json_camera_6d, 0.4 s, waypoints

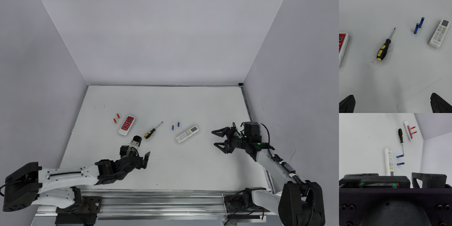R 234 129 903, -75 -6 66, -25 -89 -37, 68. L -148 188 887, 30 -30 90, 93 30 -21, 95. Camera 964, 0 -56 -83
{"right": {"position": [0.234, 0.129, 0.903], "rotation": [-0.610, 0.446, -0.655, -0.253, -0.893, -0.372], "gripper": 0.068}, "left": {"position": [-0.148, 0.188, 0.887], "rotation": [0.208, -0.904, -0.373, 0.931, 0.300, -0.209], "gripper": 0.095}}

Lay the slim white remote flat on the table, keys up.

{"right": {"position": [0.234, 0.128, 0.903], "rotation": [-0.612, 0.444, -0.655, -0.251, -0.894, -0.371], "gripper": 0.068}, "left": {"position": [-0.151, 0.187, 0.887], "rotation": [0.216, -0.904, -0.369, 0.934, 0.302, -0.193], "gripper": 0.096}}
